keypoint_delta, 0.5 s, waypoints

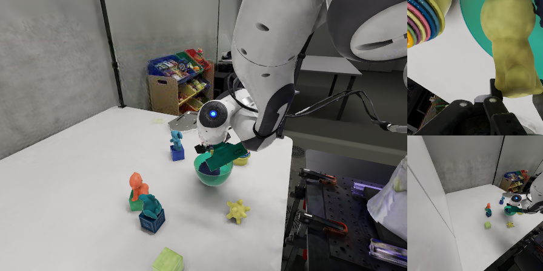R 35 455 685, 3 73 68, -90 32 -30, 33. Camera 571, 0 50 86, 100 0 0

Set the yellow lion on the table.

R493417451471544449529517470
